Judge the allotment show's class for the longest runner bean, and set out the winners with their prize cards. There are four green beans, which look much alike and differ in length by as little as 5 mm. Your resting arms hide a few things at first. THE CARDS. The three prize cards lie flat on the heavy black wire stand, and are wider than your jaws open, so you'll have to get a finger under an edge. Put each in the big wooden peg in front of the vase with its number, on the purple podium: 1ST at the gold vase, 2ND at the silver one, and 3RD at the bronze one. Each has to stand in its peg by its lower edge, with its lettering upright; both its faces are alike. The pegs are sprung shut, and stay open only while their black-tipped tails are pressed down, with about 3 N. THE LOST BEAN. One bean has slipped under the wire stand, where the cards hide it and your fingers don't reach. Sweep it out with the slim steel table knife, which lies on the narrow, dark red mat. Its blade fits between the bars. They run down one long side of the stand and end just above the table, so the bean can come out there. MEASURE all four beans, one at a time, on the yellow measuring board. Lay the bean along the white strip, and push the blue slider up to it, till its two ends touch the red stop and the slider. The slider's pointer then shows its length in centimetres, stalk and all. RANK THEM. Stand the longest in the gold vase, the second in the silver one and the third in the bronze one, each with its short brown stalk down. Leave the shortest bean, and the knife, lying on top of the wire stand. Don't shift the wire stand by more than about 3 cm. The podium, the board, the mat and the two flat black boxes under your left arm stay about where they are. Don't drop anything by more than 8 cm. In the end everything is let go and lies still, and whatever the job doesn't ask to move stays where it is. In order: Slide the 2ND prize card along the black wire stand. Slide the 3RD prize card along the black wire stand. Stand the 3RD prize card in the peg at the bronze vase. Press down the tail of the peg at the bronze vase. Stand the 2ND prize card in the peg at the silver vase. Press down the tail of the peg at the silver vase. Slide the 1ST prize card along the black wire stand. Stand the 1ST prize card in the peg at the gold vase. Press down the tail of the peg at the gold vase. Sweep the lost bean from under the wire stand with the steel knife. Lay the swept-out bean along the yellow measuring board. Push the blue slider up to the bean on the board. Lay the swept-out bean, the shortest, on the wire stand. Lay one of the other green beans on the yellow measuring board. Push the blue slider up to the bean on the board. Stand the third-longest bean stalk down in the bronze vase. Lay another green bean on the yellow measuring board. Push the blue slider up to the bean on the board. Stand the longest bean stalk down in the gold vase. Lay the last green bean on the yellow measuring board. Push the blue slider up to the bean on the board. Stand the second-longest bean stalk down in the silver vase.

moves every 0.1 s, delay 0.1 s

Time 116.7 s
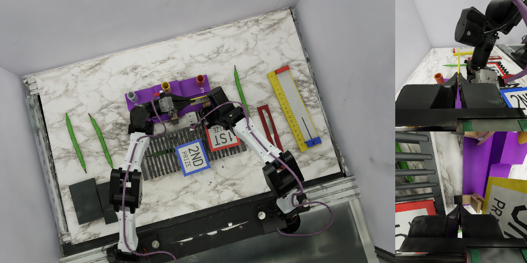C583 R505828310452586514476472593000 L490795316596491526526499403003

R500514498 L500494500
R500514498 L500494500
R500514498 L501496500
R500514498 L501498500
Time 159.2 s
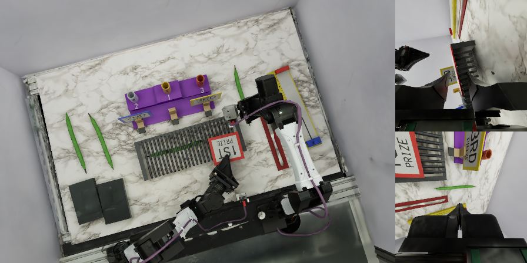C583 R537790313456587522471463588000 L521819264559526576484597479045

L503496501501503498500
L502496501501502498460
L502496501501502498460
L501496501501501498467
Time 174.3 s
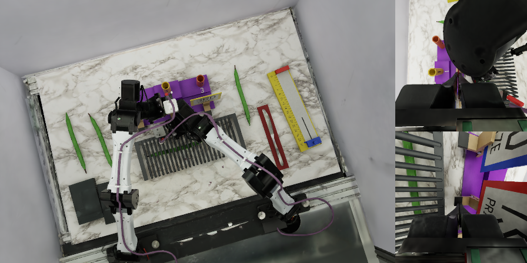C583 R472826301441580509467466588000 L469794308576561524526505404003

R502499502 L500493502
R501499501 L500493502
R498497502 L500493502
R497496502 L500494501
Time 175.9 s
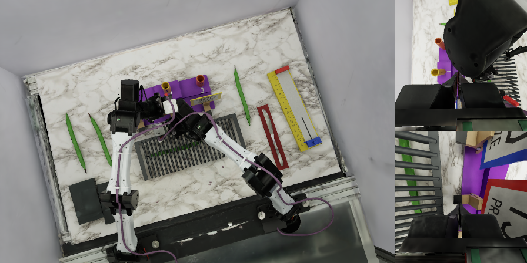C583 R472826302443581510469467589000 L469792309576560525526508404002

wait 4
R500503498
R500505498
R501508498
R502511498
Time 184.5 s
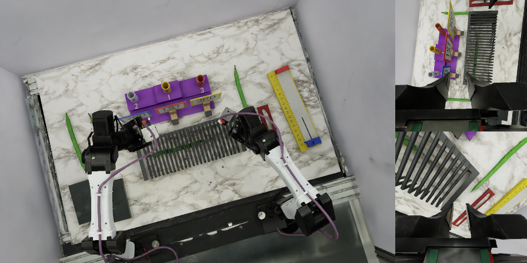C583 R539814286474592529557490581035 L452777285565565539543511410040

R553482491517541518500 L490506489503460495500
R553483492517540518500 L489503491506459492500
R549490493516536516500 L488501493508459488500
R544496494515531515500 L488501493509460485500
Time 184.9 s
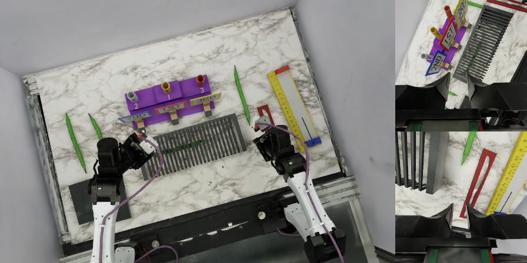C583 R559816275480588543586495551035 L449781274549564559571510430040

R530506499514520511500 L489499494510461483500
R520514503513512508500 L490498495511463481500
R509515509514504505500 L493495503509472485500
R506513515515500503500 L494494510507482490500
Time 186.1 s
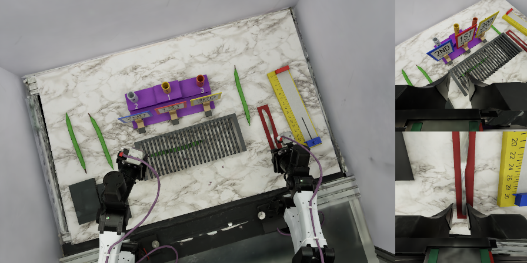C583 R571833266482584551596504527035 L445781269527548584595499470040

R500494500 L500498498
R500494500 L500498499
R500494500 L500499499
R500494501 L500500500500500500500
R501494501
R501494501
R500494501
R500494501
R500494501
R500494501
R500494501
R500494501
R501494501
R500494501
R500494501
R500494501
R501494501
R501494501
R500495501
R500498500
R500500500
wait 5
R501496503502500500500
R502492506505499499500
R502493510507499499500
R503493513509498499500
R504495514510498499500
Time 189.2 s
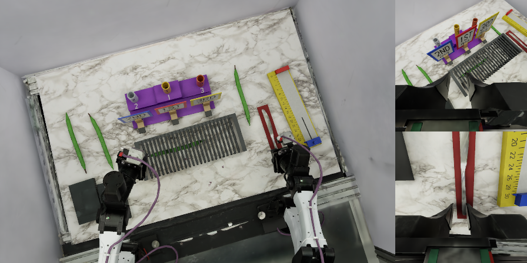C583 R571833266482584551596504527035 L445781270526547584595499470040

R504495515510498498500
R504497516511498498500
R504500516510498497500
R504501516510498497500
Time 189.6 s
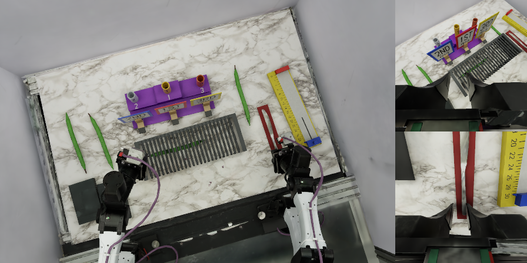C583 R571833266481583552596505527035 L445781270526547584595499470040

R504501516510498497500
R504500517510498497500
R504499518510498497500
R504499518510498497500
R504499518510498497500
R504499517510498497500
R504500517510498497500
R504500517510498497500
R504500517510498497500
R504499517510498497500
R504499518510498497500
R504499518510498497500
R504500517510498497500
R504500517510498497500
R504500516510498497500
R503490513508499498500
R502479511506499498500
R503478513508499498500
R504476516509499497500
R504479516508499497500
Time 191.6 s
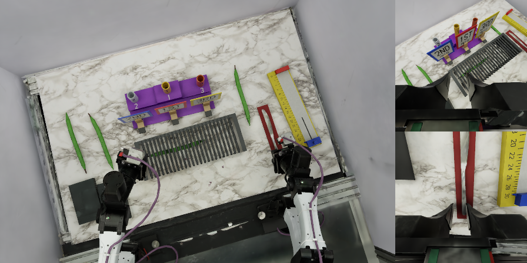C583 R571833266481583552596505528035 L445781270526548584595499470040

R504478516508499497500
R504483516509499497500
R504487516509499497500
R504490516509500498500
R504493516509500498500
R504494517509500498500
R504496517509499497500
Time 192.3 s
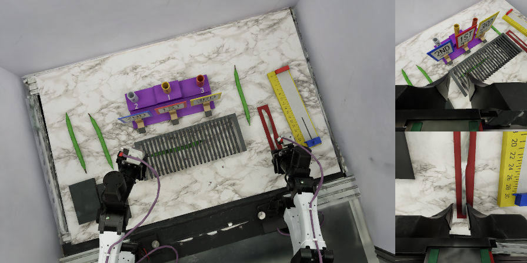C583 R571833265481583552596505528035 L445781270526548584595499470040

R504498518510499497500
R504500518510499497500
R504500518510499497500
R504500517510499497500
R504500517510499497500
R504499518510500497500
R504499519510499497500
R504499519510500497500
R505499518510500497500
R504500518510500497500
R505500518509500498500
R504500518510500497500
R504500518510500497500
R504500518510499497500
R505499518510500497500
R504489518510500498500
R503479517509499498500
R503480517509499498500
R503480517509499498500
R503481517509499498500
R503481517509499498500
R503481516509499498500
R503482516509499498500
R503483516508499498500
R503483515508500498500
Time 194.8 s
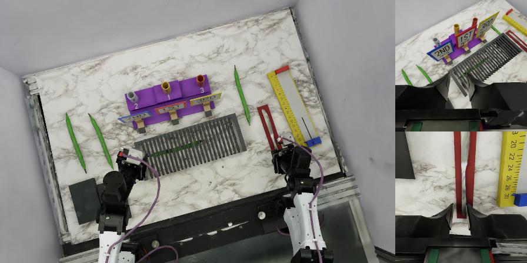C583 R571833266481583553596504529035 L445781270526548584595499470040

R502485513507500499500
R502491509505501499500
R501497505
R501499503
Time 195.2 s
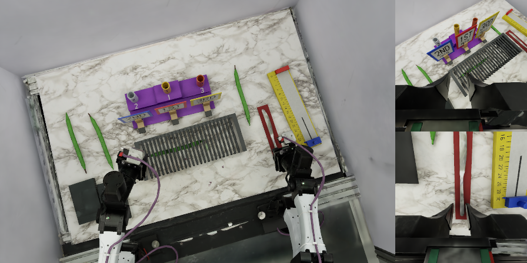C583 R571829269481580557595501530035 L445781270526548584595499470040

R501500502
hold
hold
hold
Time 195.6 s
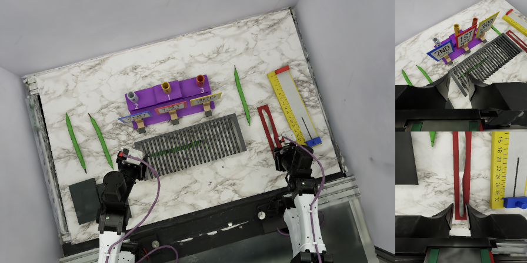C583 R572829269482579558596500529035 L445781270526548584595499470040

hold
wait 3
R500504500
R501507502
R501507502
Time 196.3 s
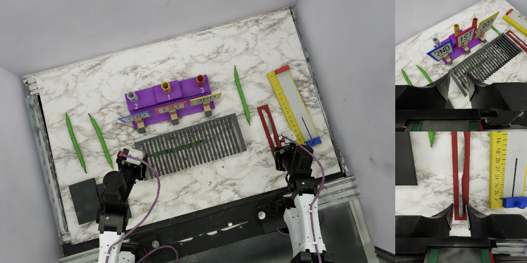C583 R572829270482579559596500529035 L445781270526548584595499470040

R500508501501500500500
R501508500
R501510498
R500512496
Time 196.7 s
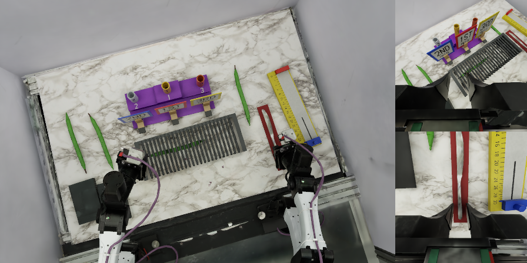C583 R572830271482578560596499529035 L445781270526548584595499470040

R500513495
R500513494
R499512494
R499510494
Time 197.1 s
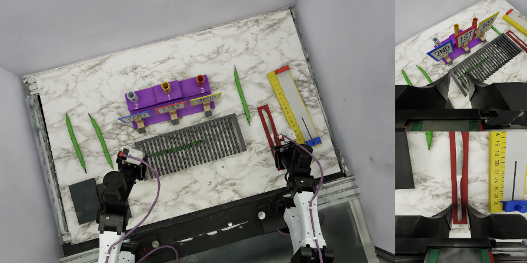C583 R572831272483578561596499529035 L445781270526548584595499470040

R500509494
R500509493
R499509493
R499508493
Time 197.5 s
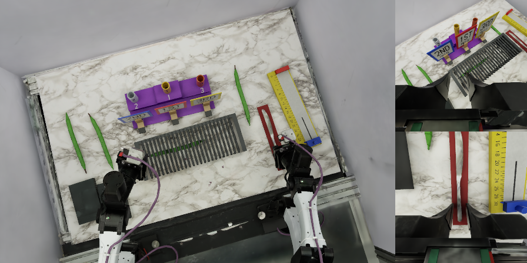C583 R572832272483578561596499529035 L445781270526548584595499470040

R500504496
R500502498
hold
hold
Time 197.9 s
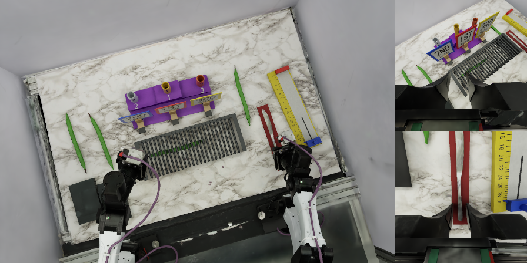C583 R572833270483579559596500528035 L445781270526548584595499470040

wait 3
R499501500
R499503500
R499503500
R499502501
R499503500
R499502500
R499502500500500500465
R499502500500500500465
R500503500500500500478
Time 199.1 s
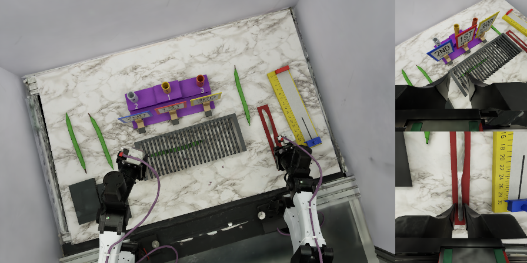C583 R572833270482578559596500529023 L445781270526548584595499470040

R501502500500500500490
R501503500499500500490
R501502500499500500490
R501502500
hold
R500486503
R500472504
R500458505501500499490
R500448507
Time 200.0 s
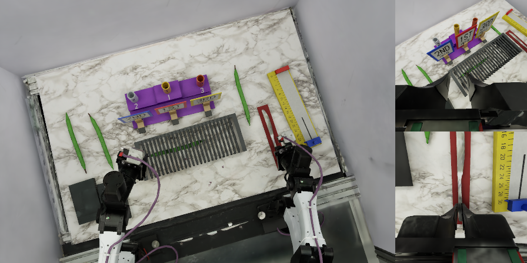C583 R572832270482579558596501529011 L445781270526548584595499470040

R500457506
R500473500
R499489495
R499492494
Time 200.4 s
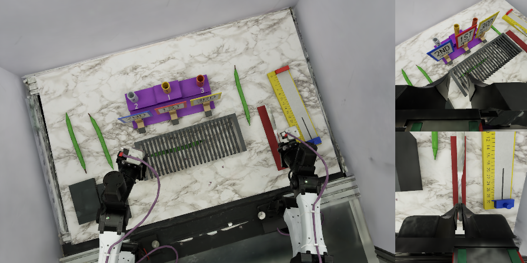C583 R572822273482578560596500528011 L445781270526548584595499470040

R499490499
R499489501
R499488502
R500489503
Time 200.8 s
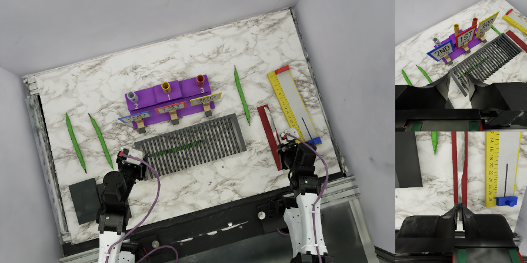C583 R572822271483579558596500529011 L445781270526548584595499470040

R500494502
hold
hold
hold
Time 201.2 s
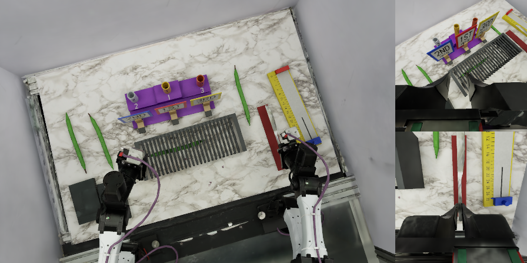C583 R572820272483578560596499528011 L445781270526548584595499470040

hold
hold
R491487502498503506490
R483472503497506513490
R470451505495510522490
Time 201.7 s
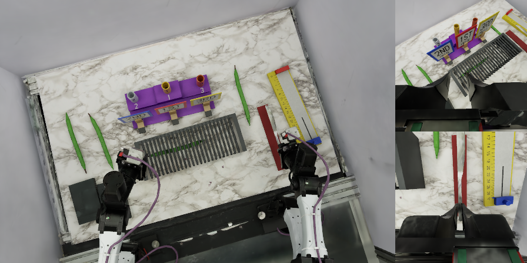C583 R571818272482579559596501527011 L445781270526548584595499470040

R461437504494514529490
R453434500491515535490
R449436496487516538490
R447440494482516538490
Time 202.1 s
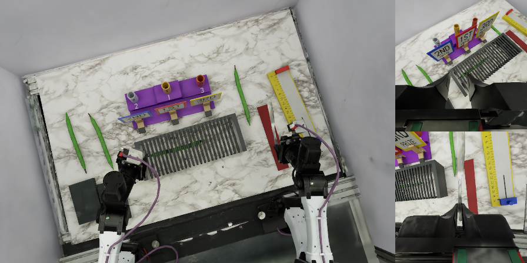C583 R562797277472573563596524515011 L445781270526548584595499470040

R444443493479515538490
R442446492475514537490
R442450491472514535490
R442455491469513533490
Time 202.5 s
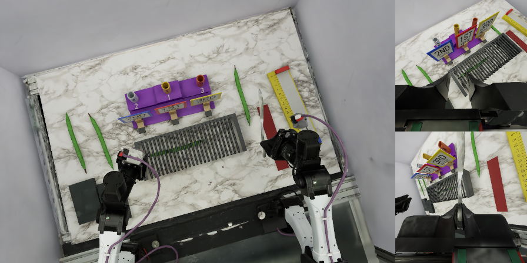C583 R546778278456569557583555497011 L445781270526548584595499470040

R442458491467511531490
R442464490464510529490
R442467490463508527490
R441473490461508523490
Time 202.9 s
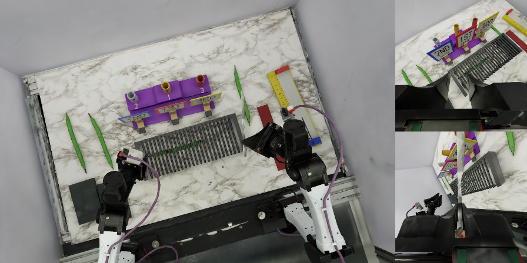C583 R528764278441569543564572472011 L445781270526548584595499470040

R440476491460507521490
R440482492459506517490
R440487493458506514490
R441494494457505510490
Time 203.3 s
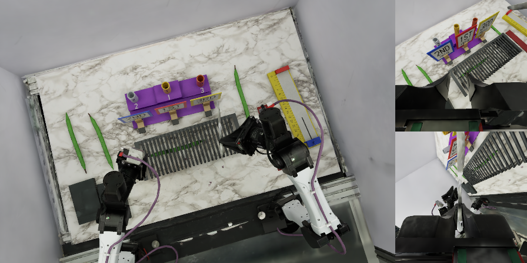C583 R509757277431569523549567445011 L445781270526548584595499470040

R441498494456504508490
R442502494455504505490
R443504494455503504490
R451506494461502503490
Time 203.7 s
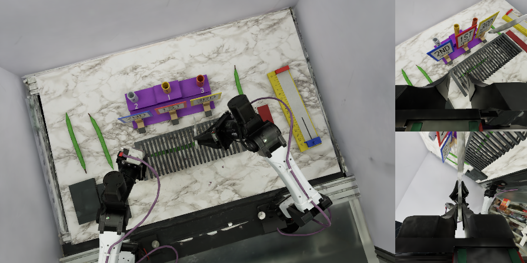C583 R490758279428569499543544421011 L445781270526548584595499470040

R459508494466500502490
R471511494474499501490
R477512495481498501490
R482515495486497501490
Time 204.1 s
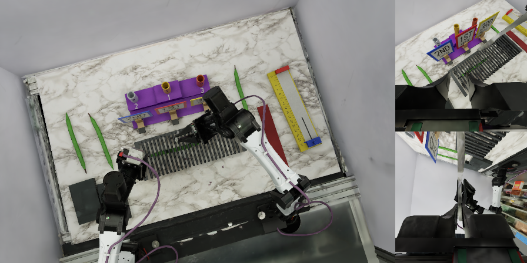C583 R477762280427566483541523412011 L445781270526548584595499470040

R482516497489497501490
R487510497492497502490
R492503497494497503490
R496496497496498504490
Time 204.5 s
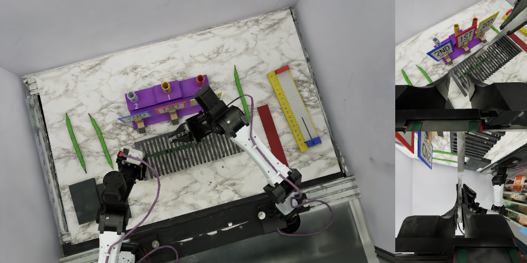C583 R472769280429567476542512410011 L445781270526548584595499470040

R498493497497498504490
R498494497497498504490
R498494496497498504490
R499496497497498503490
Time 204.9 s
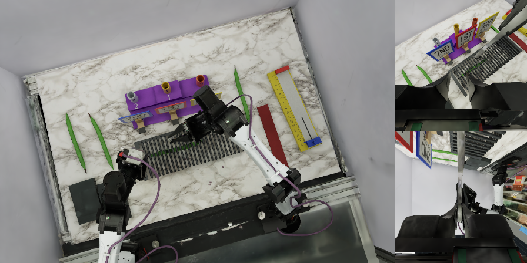C583 R472769280429566475542512410011 L445781270526548584595499470040

R499498498497499502490
hold
hold
R500502501
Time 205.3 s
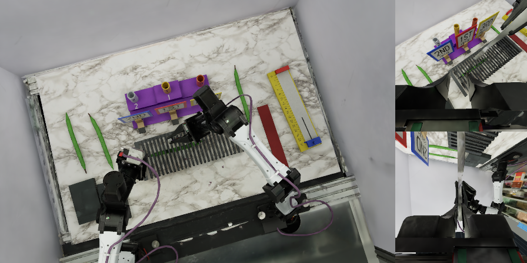C583 R471767279427563472544511411011 L445781270526548584595499470040

R501502502
R501502501
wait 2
R501504501
R501506501
R501509501
R502512500
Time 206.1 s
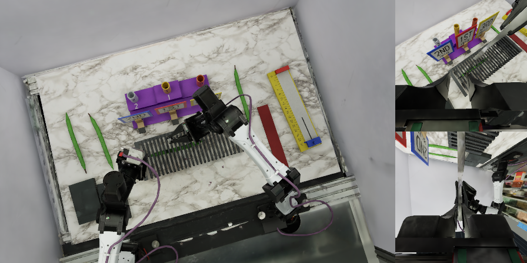C583 R471768279427563472544511411011 L445781270526548584595499470040

R502513500
R503511499501500499490
R502510499
R502510498
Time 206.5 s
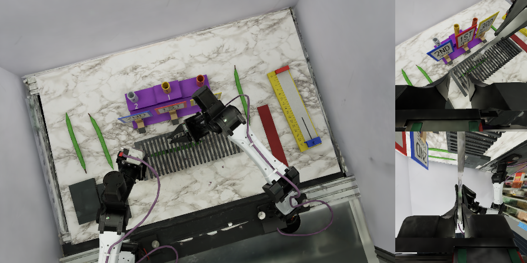C583 R471772280428563471544509411011 L445781270526548584595499470040

R502509498
R503508498
R503513499502499500490
R502518500501498500490
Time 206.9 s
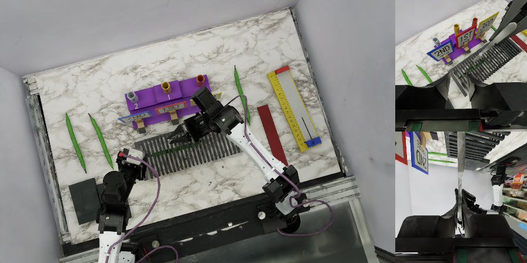C583 R470776280429564471544508411011 L445781270526548584595499470040

R502520501
R501522501501497500490
R501523502500497500490
R501523502500497500490
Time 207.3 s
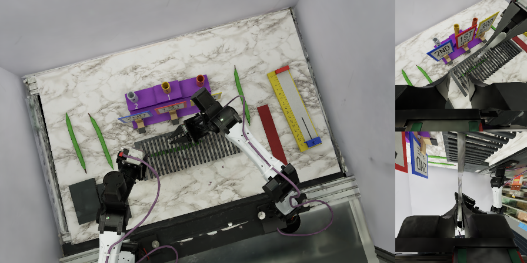C583 R470780280429564470544508411011 L445781270526548584595499470040

R502521502499497500490
R503518501
R503515501
R503515500499497500490
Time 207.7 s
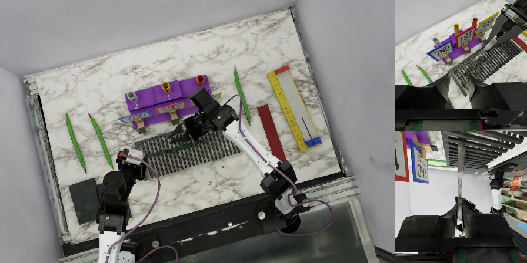C583 R470786281430564469546506411011 L445781270526548584595499470040

R503515500499497500490
R503515501499497500490
R503511500
R503507499
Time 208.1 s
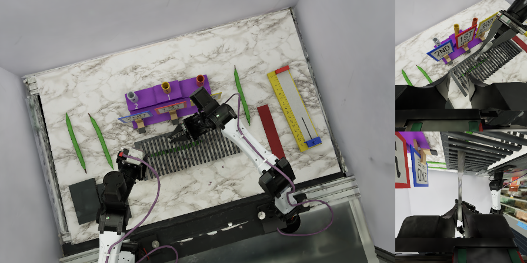C583 R470789281430564467547505412011 L445781270526548584595499470040

R503504499
R503504499
R503504499
R503504499
R503504499
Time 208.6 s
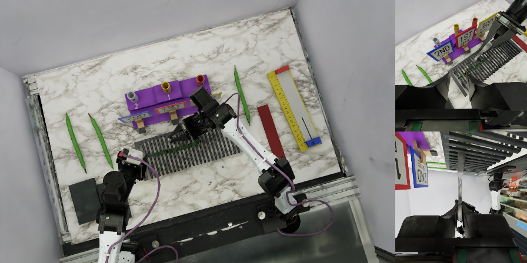C583 R470789281430563467547506412011 L445781270526548584595499470040

R503504499
R502503499
R501502499
hold
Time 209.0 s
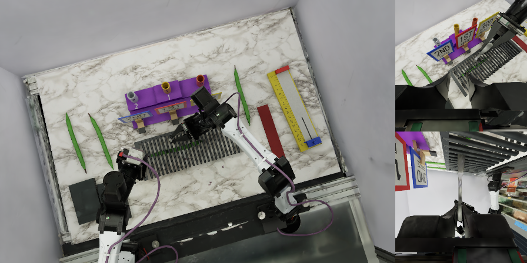C583 R470790281430563466548506413011 L445781270526548584595499470040

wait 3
R501501496
R502502493
R503502489
R505502485500500497490
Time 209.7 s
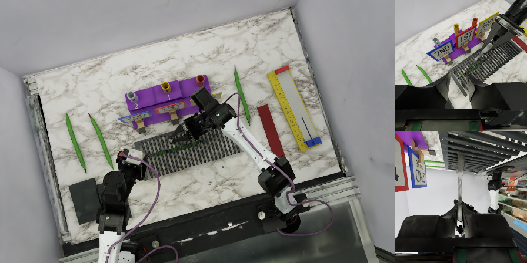C583 R470790281429561465549506413011 L445781270526548584595499470040

R507502482501500496490
R508502476500499495490
R509502472500499494490
R508502469500499494490
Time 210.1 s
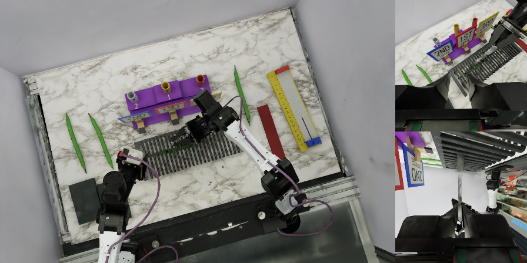C583 R472790279428559465549508413011 L445781270527548584595499470040

R508501469500499493490
R508501470500499493490
R508501470499500493490
R509501469498500493490
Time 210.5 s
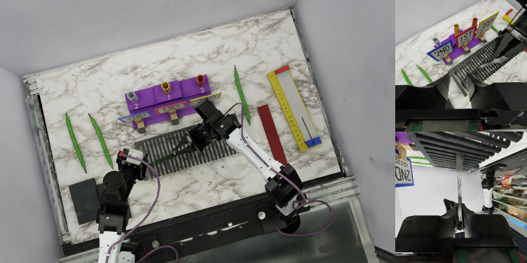C583 R474790270429559461552506415011 L445781270527548584595499470040

R510501468498500493490
R509501469497500493490
R509501469498500493490
R509501469498499493490
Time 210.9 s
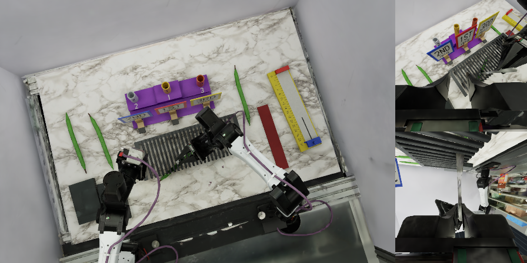C583 R476790261431559458554503416011 L445781270527548584595499470040

R510501469499497494490
R510501469500496494490
R510501468500494494490
R511501466501492494490
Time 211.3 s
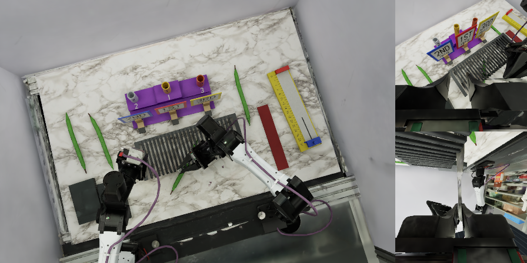C583 R478790254433559454557502418011 L445781270527548584595499470040

R512501466501490495490
R514501466501489495490
R513501474501492495490
R511501481501495494490
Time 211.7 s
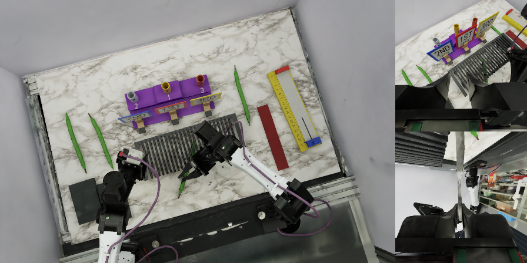C583 R479790247437559449564502423011 L445781270527548584595499470040

R509494489501497494490
R507487494501499494490
R505480498501499494490
R502473503502499496490
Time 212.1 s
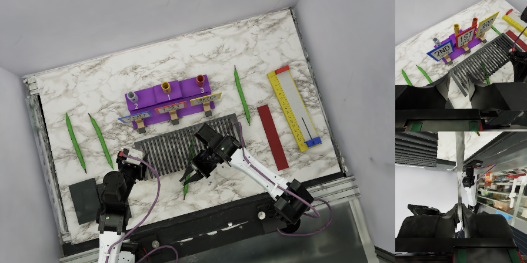C583 R480790245440559446566500425011 L445781270527548584595499470040

R501478503503499498490
R502489501502500497490
R504499497501500495490
R503500498501500496490
